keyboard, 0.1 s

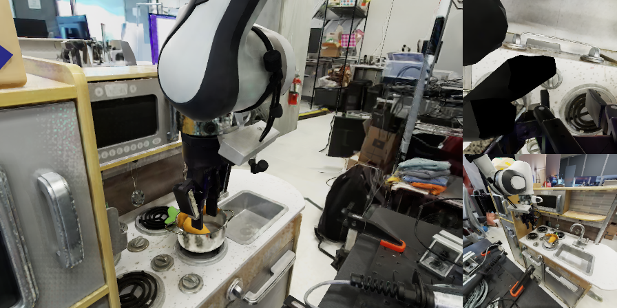R -36 298 435, 1 100 1, -48 1 -88, 40. Camera 552, 2 37 93, 100 -4 0

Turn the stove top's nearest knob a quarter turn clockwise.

-
